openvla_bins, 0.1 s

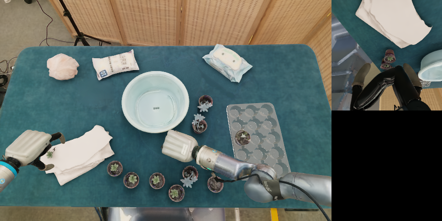R 40 138 770, -2 45 89, -94 -30 13, 21, tips -17 98 113, -35 117 140, -29 81 87, -42 78 75, -55 82 61. L -345 135 689, 53 45 72, 28 -89 36, 68, tips 33 80 127, 49 138 137, 46 76 89, 53 76 66, 69 76 56. Camera 859, -2 -37 -93

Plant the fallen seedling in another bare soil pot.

140 129 127 129 129 129 46 128 128 128 128 128 128 128 128 128 128 128 128 128 128 128 128 128 128 128 128 128 197 128 128 128 128 128 128 128 128 128 128 128 128 128 128 128
